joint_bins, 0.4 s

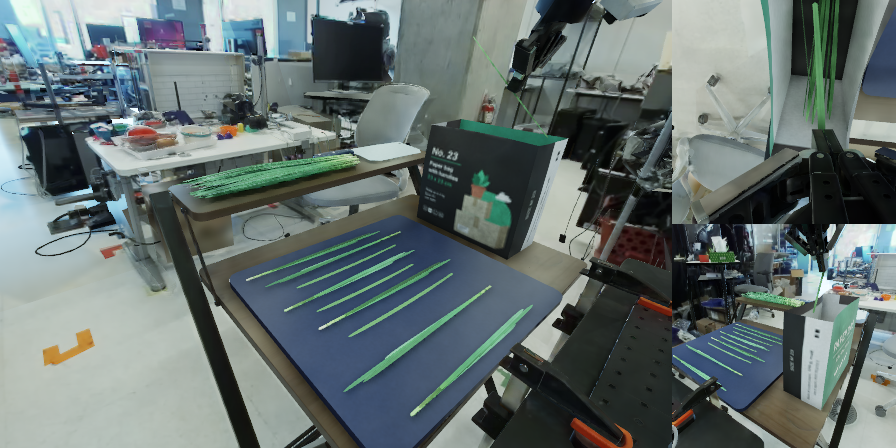R joints -5 10 -16 -126 4 160 -27, 603 -238 320, 36 -16 -92, -3 98 -18, 5. Camera 290 437 361, 68 -57 -46, -62 -78 4

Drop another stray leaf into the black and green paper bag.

125 138 131 126 139 143 131 0
